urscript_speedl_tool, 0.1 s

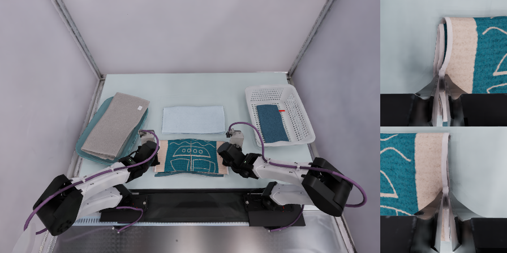R 158 914 380, -6 71 70, 99 11 -2, 9. L -183 913 384, 8 70 71, 100 -10 -1, 9. Camera 943, -1 86 51, 100 2 0

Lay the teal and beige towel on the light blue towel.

speedl(in_tool([0.052, -0.009, -0.052, -0.10, 0.01, -0.08]), a=5) # right
rq_move(255) # right
speedl(in_tool([0.055, 0.014, -0.050, 0.10, -0.04, 0.12]), a=5) # left
rq_move(254) # left
